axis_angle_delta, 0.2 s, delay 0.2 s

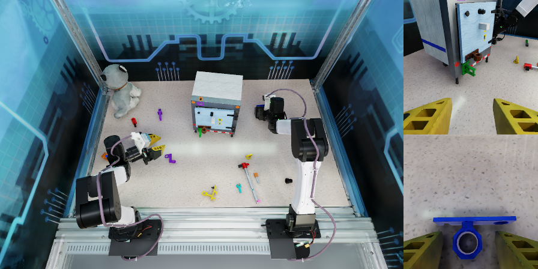R 575 -268 12, 81 8 -59, 9 -100 -1, 47. L 308 212 149, 51 -85 -14, -85 -52 1, 38. Camera -151 34 984, 51 1 -86, 0 -100 -1

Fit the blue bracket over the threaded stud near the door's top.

right position: -0.1 0.1 0.6; rotation: -0.98 -0.18 0.11 0.4; gripper: 0.0
left position: 0.0 0.0 0.0
